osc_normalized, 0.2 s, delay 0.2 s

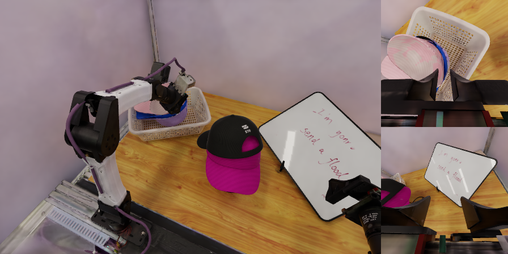R 262 -278 236, 98 6 -21, 0 -96 -29, 85. L 453 321 150, 68 -20 -71, -46 -87 -19, 29. Camera -121 -4 732, 62 28 -73, 41 -91 -1

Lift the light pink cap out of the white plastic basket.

[0.000, 0.000, 0.000, 0.000, 0.000, 0.000, -1.00, 0.002, 0.000, -0.001, 0.001, 0.005, -0.008, 0.30]
